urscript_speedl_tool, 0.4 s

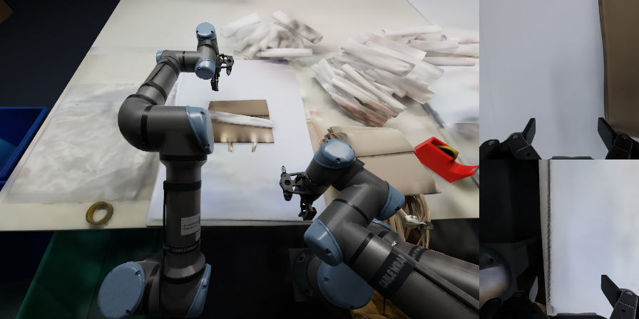R 224 652 158, 1 99 -14, -1 14 99, 88. L -116 663 824, 3 96 26, -6 26 -96, 87. Camera 751, 1 88 47, 100 -1 0

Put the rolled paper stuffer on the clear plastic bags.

speedl(in_tool([0.000, 0.000, 0.000, 0.00, 0.00, 0.00]), a=5) # right
rq_move(0) # right
speedl(in_tool([0.139, 0.205, -0.011, -0.27, 0.00, 0.08]), a=5) # left
rq_move(1) # left
